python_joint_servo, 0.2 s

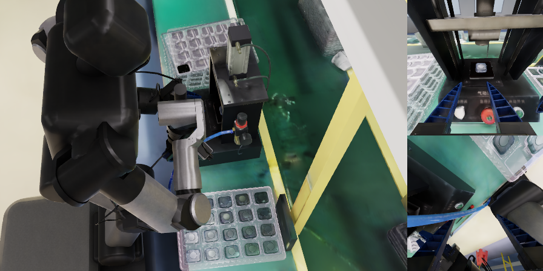R joints -41 -17 60 -118 -38 100 45, 190 58 123, 2 20 -98, -76 -64 -14, 101. L joints 34 36 -40 -122 -86 41 -10, 268 210 134, 94 2 -33, 2 -100 0, 58. Camera 141 -665 1313, 9 53 -84, 99 -16 0
right.servo_j([-0.715, -0.294, 1.045, -2.067, -0.672, 1.737, 0.777])
right.gripper.move(0.101)
left.servo_j([0.586, 0.631, -0.699, -2.121, -1.497, 0.718, -0.168])
left.gripper.move(0.058)

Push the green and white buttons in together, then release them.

right.servo_j([-0.813, -0.214, 1.206, -1.959, -0.612, 1.756, 0.944])
right.gripper.move(0.102)
left.servo_j([0.711, 0.714, -0.653, -2.231, -1.298, 0.724, -0.058])
